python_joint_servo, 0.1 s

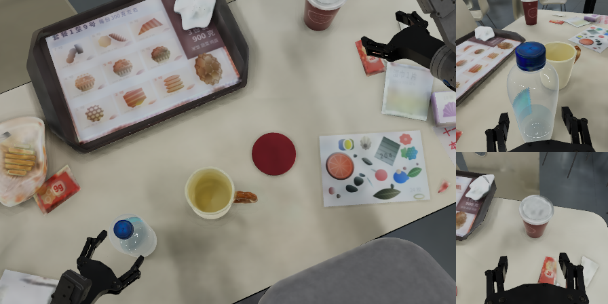R joints -7 17 24 -116 -10 54 48, 464 -330 215, 78 21 -58, 27 -96 2, 72. L joints 44 35 -19 -106 -23 -9 -57, 281 237 121, 55 -76 -34, -81 -58 0, 72. Camera 131 93 1134, 24 -9 -97, -36 -93 0
right.servo_j([-0.121, 0.298, 0.415, -2.029, -0.176, 0.950, 0.845])
right.gripper.move(0.072)
left.servo_j([0.763, 0.612, -0.328, -1.846, -0.409, -0.156, -0.988])
left.gripper.move(0.072)

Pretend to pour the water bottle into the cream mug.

left.servo_j([0.727, 0.604, -0.287, -1.845, -0.387, -0.140, -0.962])
